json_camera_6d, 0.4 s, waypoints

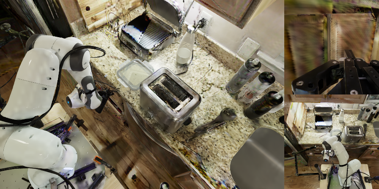R -222 -5 1252, 59 -15 79, -48 73 49, 0. Camera 872, 0 -48 -88
{"arm": {"position": [-0.222, -0.005, 1.252], "rotation": [0.653, 0.666, -0.361, -0.475, 0.731, 0.489], "gripper": 0.000}}

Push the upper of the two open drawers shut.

{"arm": {"position": [-0.214, -0.004, 1.260], "rotation": [0.669, 0.651, -0.358, -0.454, 0.740, 0.495], "gripper": 0.000}}
